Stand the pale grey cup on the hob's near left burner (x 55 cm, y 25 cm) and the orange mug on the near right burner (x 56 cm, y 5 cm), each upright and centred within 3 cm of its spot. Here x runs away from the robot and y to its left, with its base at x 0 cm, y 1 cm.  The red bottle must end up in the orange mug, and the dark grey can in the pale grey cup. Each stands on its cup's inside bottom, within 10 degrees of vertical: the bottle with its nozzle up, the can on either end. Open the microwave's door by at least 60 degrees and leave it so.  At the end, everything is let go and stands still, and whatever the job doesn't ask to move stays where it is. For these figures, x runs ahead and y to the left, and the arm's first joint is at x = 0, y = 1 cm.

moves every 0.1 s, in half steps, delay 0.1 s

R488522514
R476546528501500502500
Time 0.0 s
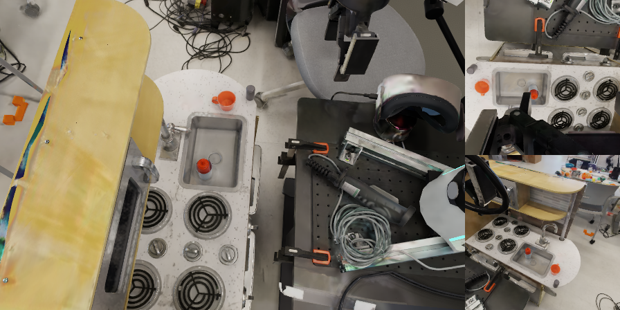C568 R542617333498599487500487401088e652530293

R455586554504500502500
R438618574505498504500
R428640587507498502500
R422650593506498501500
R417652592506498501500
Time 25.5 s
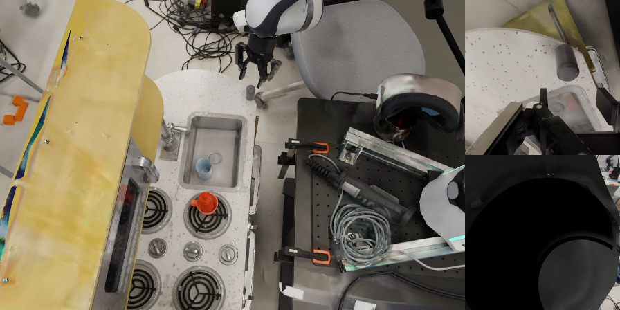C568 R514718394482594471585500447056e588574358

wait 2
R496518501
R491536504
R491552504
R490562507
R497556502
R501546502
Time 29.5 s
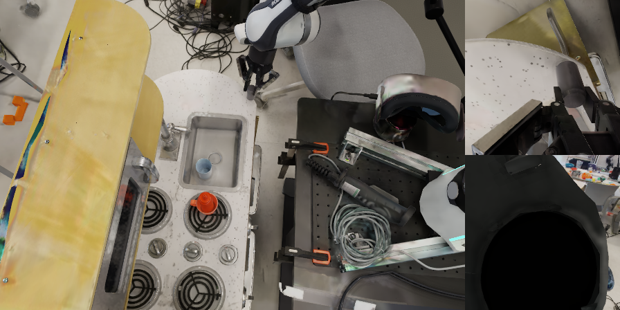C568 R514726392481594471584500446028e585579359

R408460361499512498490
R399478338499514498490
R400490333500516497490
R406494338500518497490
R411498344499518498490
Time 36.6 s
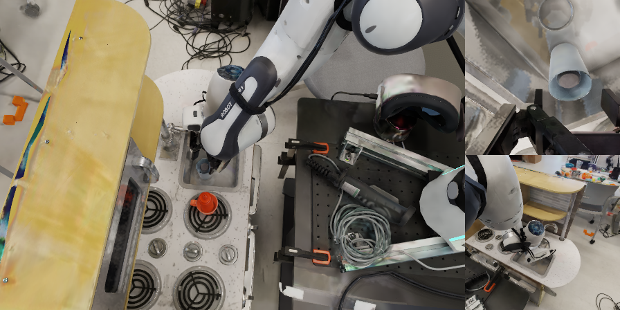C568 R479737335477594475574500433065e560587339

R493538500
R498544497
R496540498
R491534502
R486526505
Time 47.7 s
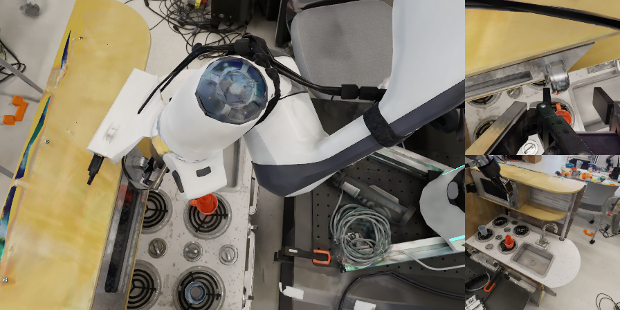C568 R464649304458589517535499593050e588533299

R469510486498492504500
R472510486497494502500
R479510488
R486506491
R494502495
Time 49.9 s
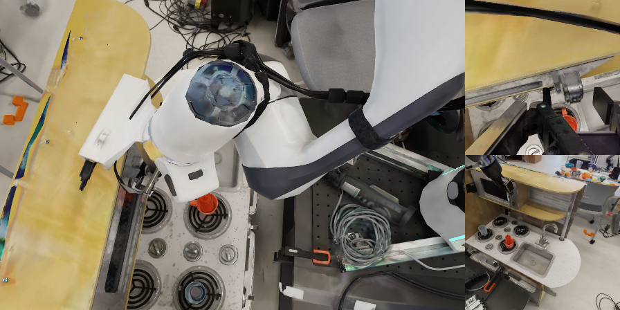C568 R460650302456589515533500595050e586535300

hold
R500500500500500500460
R500502500500500500460
R500502500500500500460
R500502500500500500463
R498500501500500500473
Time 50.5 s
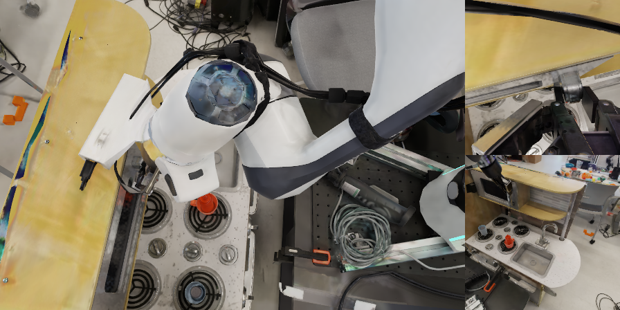C568 R461650302456589515533500595026e586535300

R498500501500500500475
R498500501500500500475
R498500501500500500475
R519500496499506496490
R538500491497512492490
R573500480495524486490
R600500470493534480490
R628500454489544476490
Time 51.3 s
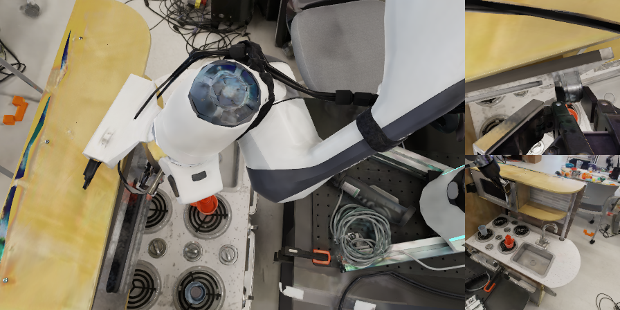C568 R465650301460590515537501593025e589533298

R644500439487550472490
R648500421483552470490
R647500410481554472490
R636500395480554473490
R626500388479556476490
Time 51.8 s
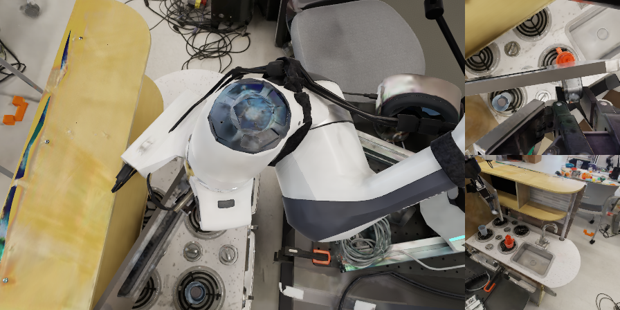C568 R491650288483598513566501576024e602528292

R613500378478554477490
R603500370476554478490
R586498368476550481490
R574498369475548484490
R555498384478540487490
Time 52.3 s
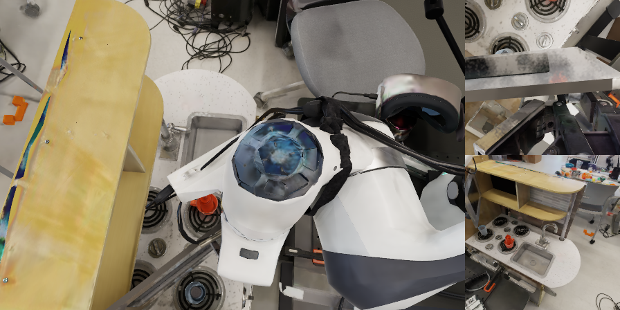C568 R508651268498600502586501552024e610526287

R542498399482534489490
R530498423487526492490
R520498440491520494490
R513498460495512496490
R509498476498508497490
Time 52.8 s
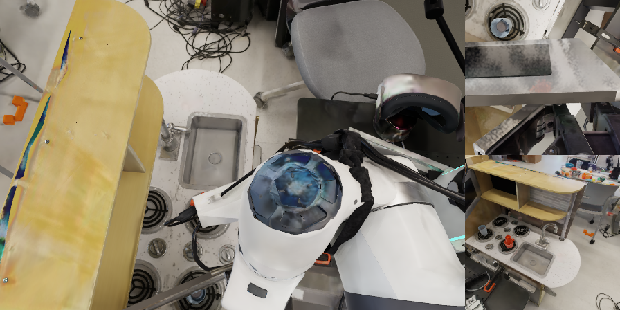C568 R514651254503600491594501535024e612526286

R507498482
R505498486
R505498486
R506498488
R504498489
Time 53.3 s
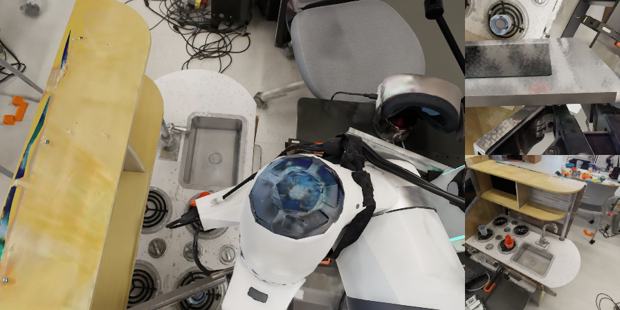C568 R515651252503599490594501533024e612526285

R504498492
R504498495
R503498498
R503498498
R503498498
R503498498
R503498498
R503498498
R503498498
R503498498
R503498498
R503496498499498498528
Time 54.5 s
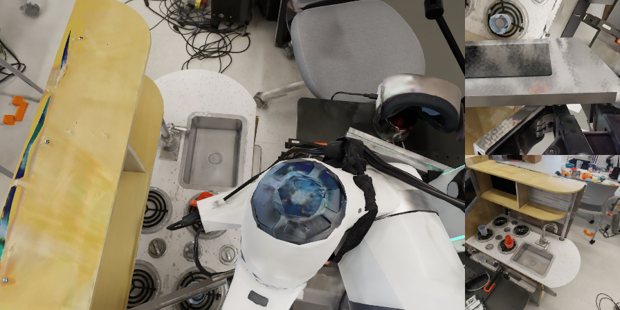C568 R515651251503599490595501532024e613526285

R503496498499498498528
R503496498499498498528
R500496500500498500520
R497496502500500500511
R496496505
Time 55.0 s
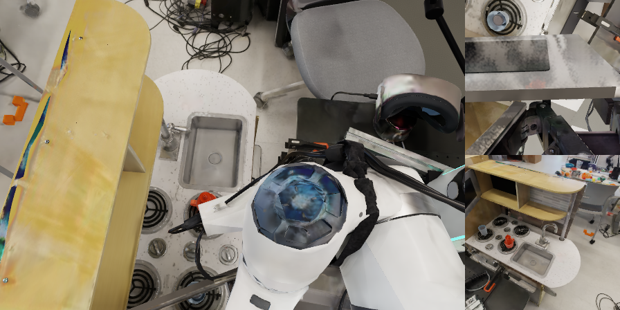C568 R516651250504599490595500532051e613526285

R497468502
R497442500
R520418510501498502513
R541408522500498503513
R566418538500498503527
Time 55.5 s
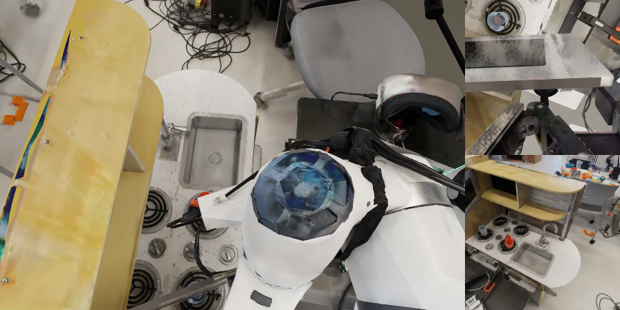C568 R517644251505599490595499532059e618526285

R583432550500500503517
R579456548501500504522
R567474542501500504513
R543490528502500503505
R524500515
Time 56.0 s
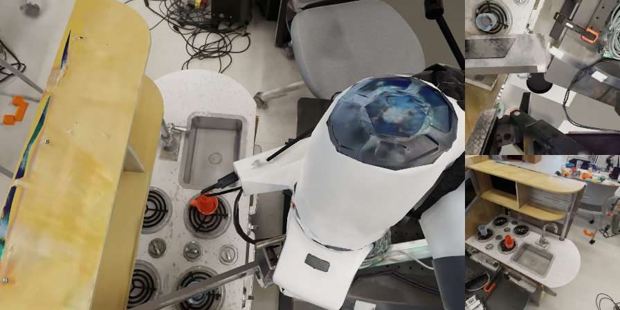C568 R529633258504599490595500533088e636526285

R510504507
R502506503
R500506503
R498506501
R498504501
R497504502
R496502501
R496502501
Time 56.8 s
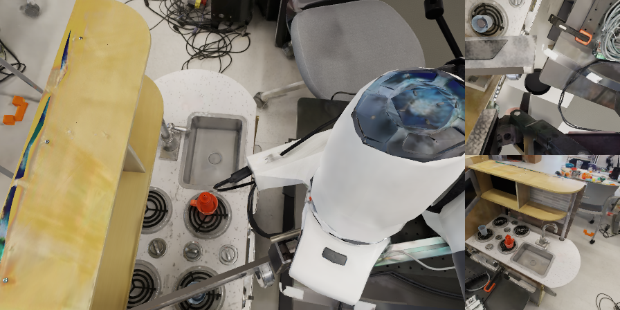C568 R531633260504599490595500533088e641527285

R496502501
R496502501
R496502501
R496502501
R496502501
R496502501
R496502501
R496502501
R496502501
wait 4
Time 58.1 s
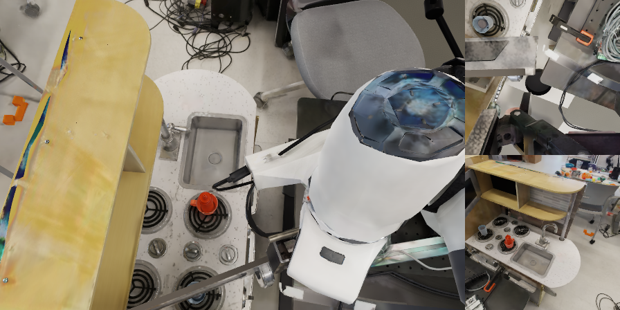C568 R531633260504599490595500532088e640527285

hold
hold
hold
hold
hold
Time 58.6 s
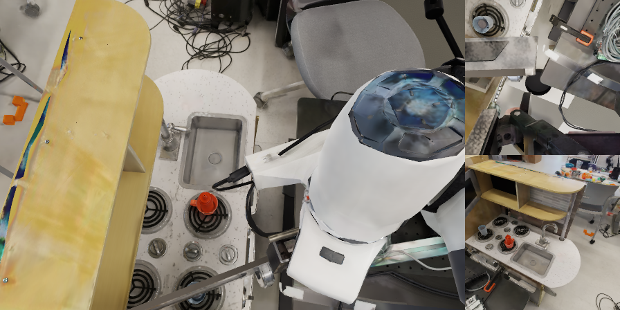C568 R531633260504599490595500532088e640527285

done
